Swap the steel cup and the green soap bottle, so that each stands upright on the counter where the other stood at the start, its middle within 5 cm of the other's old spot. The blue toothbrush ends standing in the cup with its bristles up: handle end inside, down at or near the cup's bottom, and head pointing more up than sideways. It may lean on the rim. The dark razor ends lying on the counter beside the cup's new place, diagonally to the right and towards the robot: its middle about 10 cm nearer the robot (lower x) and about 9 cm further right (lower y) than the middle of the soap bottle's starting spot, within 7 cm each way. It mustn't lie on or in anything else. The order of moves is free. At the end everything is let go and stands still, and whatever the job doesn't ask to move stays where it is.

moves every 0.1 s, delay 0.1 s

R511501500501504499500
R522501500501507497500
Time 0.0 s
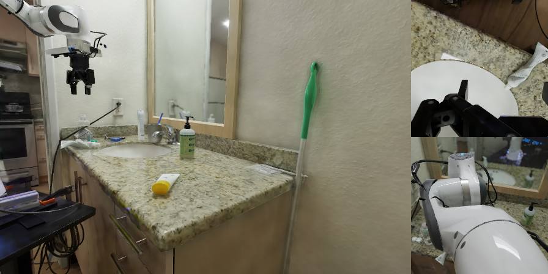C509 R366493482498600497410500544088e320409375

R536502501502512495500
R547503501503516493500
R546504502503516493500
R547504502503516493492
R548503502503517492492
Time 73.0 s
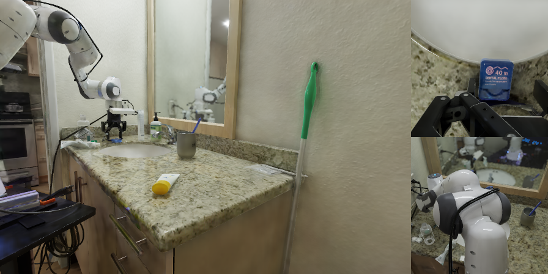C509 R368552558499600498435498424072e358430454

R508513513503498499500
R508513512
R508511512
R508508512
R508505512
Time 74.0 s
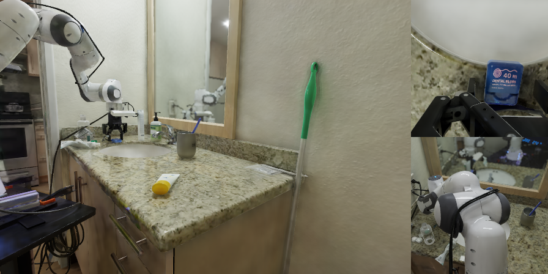C509 R370555560501600500436500423072e359432455

R503503504
R500501502
hold
R497498499
R498497499
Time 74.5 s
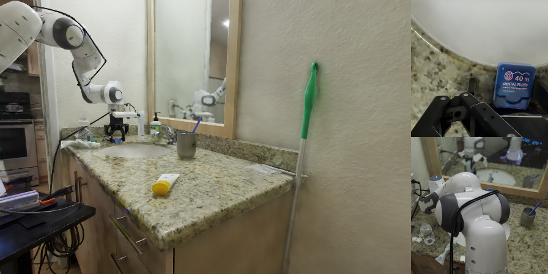C509 R371556561500600501436501423072e360434456

R499498498
R500498498
R500499497
R500499497
R500499497
R500499498
R500499498
R500499498
R500499498
R500499498
R500499498
R500499498
R496499500
R492499502
R490499505
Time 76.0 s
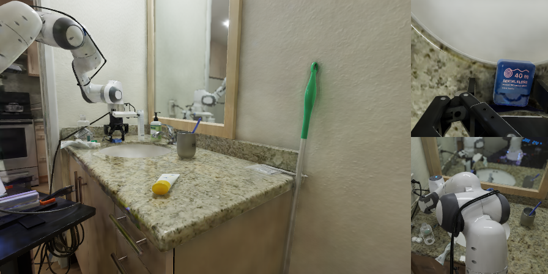C509 R370556562500600501436501423072e360434456

R488499508
R489500509499504499500
R491500511499507499500
R492500512499512499500
R494501513499515499500
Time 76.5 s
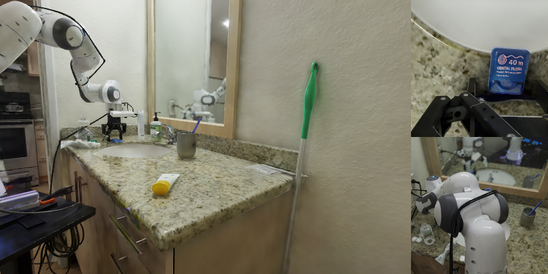C509 R366555563500600501433500425072e358434457

R495503513499518500500
R495504513500520500500
R494505514500521500500
R493506515500521501500
R492505516500521502500
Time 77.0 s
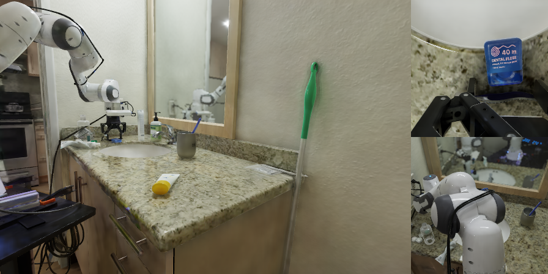C509 R365554565502600501419502442072e356434458

R492505517500521503500
R492505517500521503500
R493506517500521503500
R493506517501522504495
R493506517501522504495
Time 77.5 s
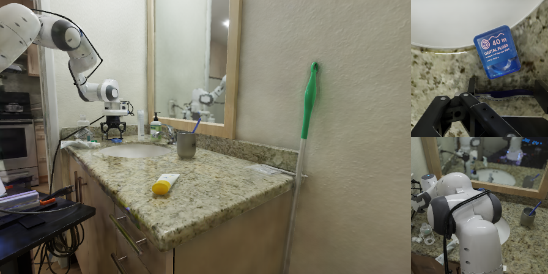C509 R364554567501600501407501463072e355435459

R494505517501522504493
R495505518502521504500
R495505519502521504495
R495505519502521504500
R495506519502521503495
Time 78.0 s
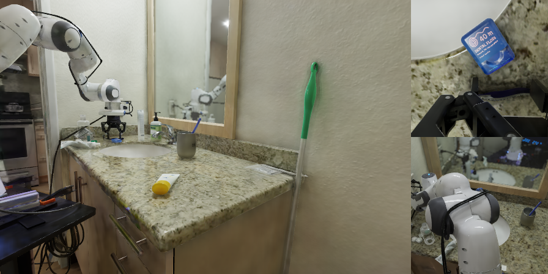C509 R363553570499600502401499486062e353436460

R495506519503520503500
R495507518503517503500
R496507518503514503500
R496507516503510503500
R497507515502507502500
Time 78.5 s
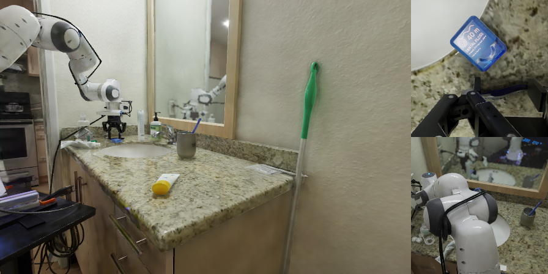C509 R363553571498600504400498504060e352437461

R496507514502505502500
R496507513502504502500
R496507513502503502500
R497506512502502501500
R498505509
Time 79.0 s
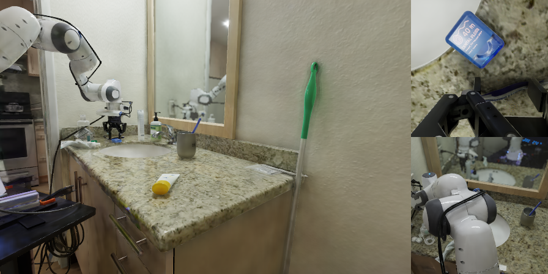C509 R362554574497600505400496507060e352437462

R499504504
R500504501
R500504499
R500504499
R500504499
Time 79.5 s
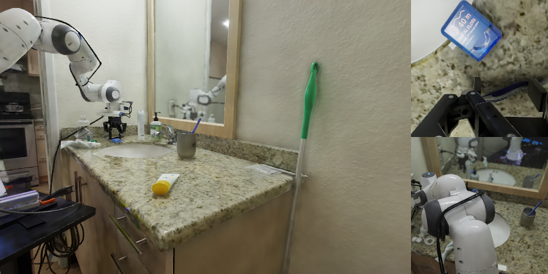C509 R362554575496600506400496508060e352438463

R501500498
R501496497
R502493497
R503490496499498500500
R505486495499494500500
R506482494499490500500
R509477492499483499500
R511474489499478499500
R510472488499474499500
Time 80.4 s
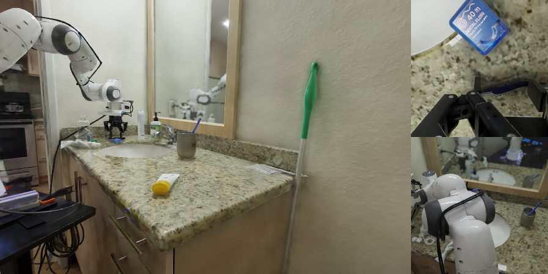C509 R364552576497600507400497497060e352438463

R509471487499472500500
R507473488499471499495
R505475489499470499495
R504478491499470498492
R503480492499470497500
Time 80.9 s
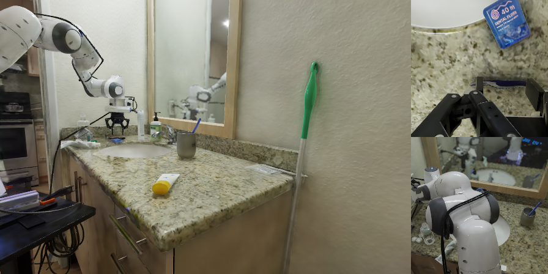C509 R366547576494600507407497464055e354437461

R504481493499470497495
R504482493500470497500
R504483494500469497495
R505484495500469497500
R505484495500469497495
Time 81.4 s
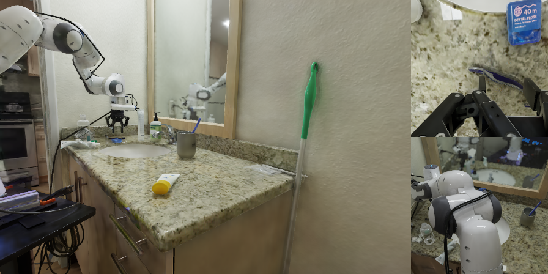C509 R365544576494600506425499434048e356437460

R505485496500470497500
R504486497500470497495
R504488498500470497500
R504490499500470498495
R504491499500470498500
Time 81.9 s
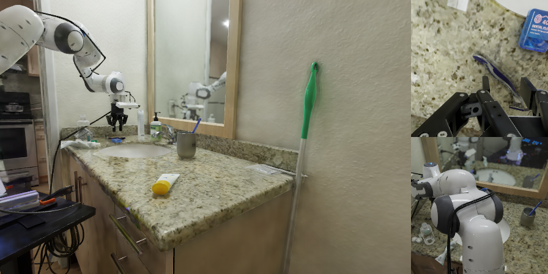C509 R365541577494600506451502413042e357437460

R505493499500470498500
R505493499500470498500
R504494500501469498500
R503495500501469498500
R503495500501470498495
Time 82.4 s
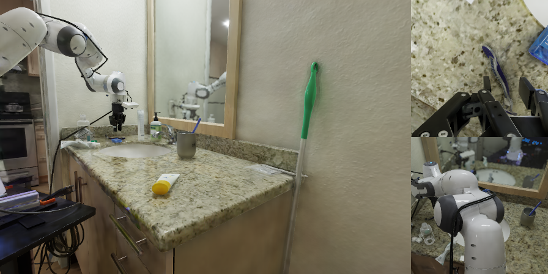C509 R365542578493600506485505401040e359439460

R503495499500471498495
R504494498500476498495
R504494498500480499500
R505493498500486499500
R505492497499491499500
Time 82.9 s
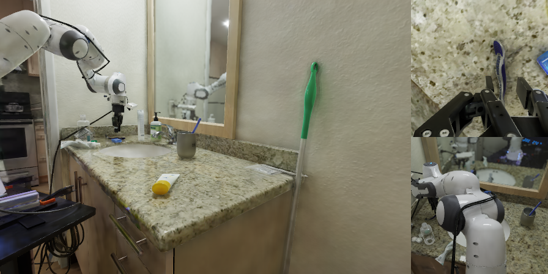C509 R364543579491599506510506401035e361441461

R505492496499494498500
R505491496499495498500
R505491496499495498500
R505491495499496499500
R504492496499497499500
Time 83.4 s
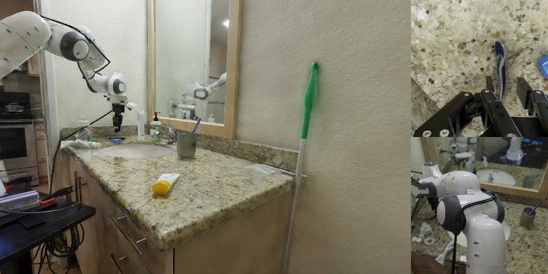C509 R364542579492600505514506401035e362441461

R503495497
R502497498
hold
hold
hold
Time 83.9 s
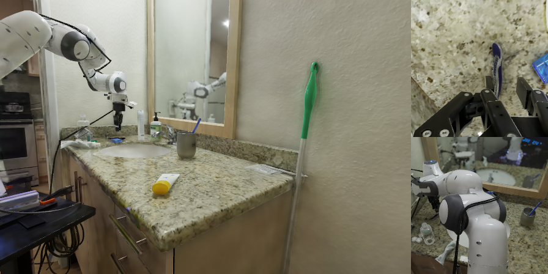C509 R365541578492600504515505401035e363441460

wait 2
R498503501503498500500
R496506502507497500500
R494510503512495500500
R493514502515493500500
R494515498514493500506
R496515494511494500506
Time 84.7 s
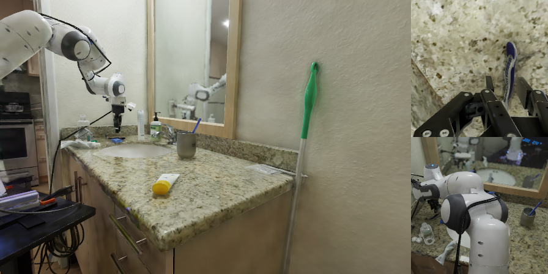C509 R363545582491598516522518404035e364441459

R498508492507497499506
R499506492504499499500
R500504493503500499500
R501504494
R502505495
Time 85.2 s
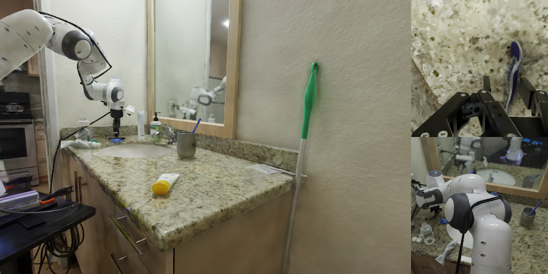C509 R362549581490597521525523406041e366440458

R503506495
R504508495
R504509495
R504508496
R503506497
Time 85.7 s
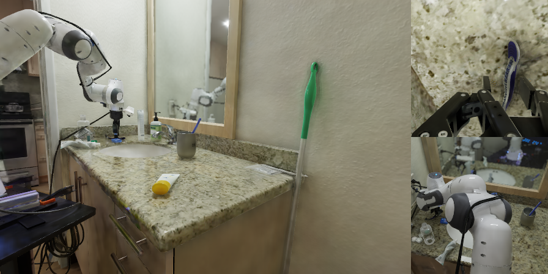C509 R362551580490597520525522406041e366440458

R503504498
R503503499
R503503499
R503502499
R502501498
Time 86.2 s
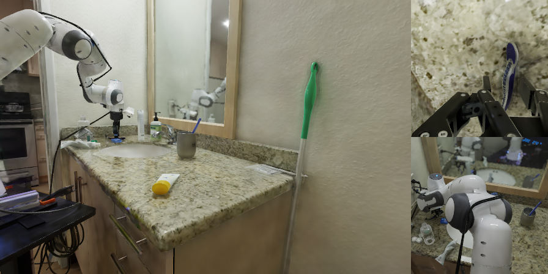C509 R363553580490597522525524406041e366440458

hold
R500498499
R500498499
R500498499
R500498499
R500498499
R500498499
R500498498
